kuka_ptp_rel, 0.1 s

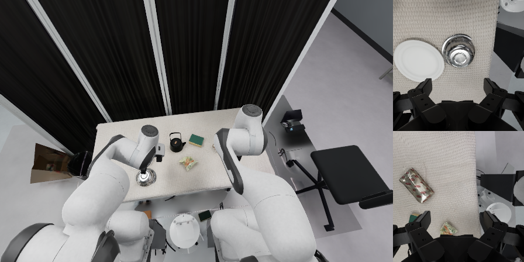R joints -1 -42 -1 -154 -1 113 46, 332 -261 315, 2 0 -100, -100 3 -2, 85. L joints 1 -30 -18 -163 8 127 22, 316 214 199, -3 29 -96, -100 -7 2, 85. Camera -81 -47 1133, 55 -3 -84, -2 -100 2

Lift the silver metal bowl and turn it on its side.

L: PTP_REL {A1 0.77, A2 2.14, A3 -1.71, A4 0.41, A5 1.46, A6 0.60, A7 -2.78}
